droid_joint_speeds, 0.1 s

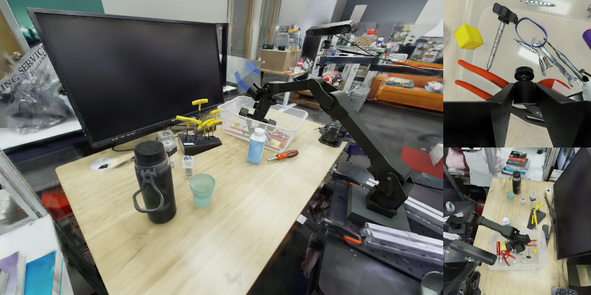R joints -22 148 129 -52 0 53, 530 -211 37, 30 -12 -95, -93 -28 -26, 25. Camera 231 575 463, 43 -71 -55, -84 -55 5

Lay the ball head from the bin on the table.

[0.01, -0.08, 0.04, -0.12, 0.00, 0.01, 1.00]
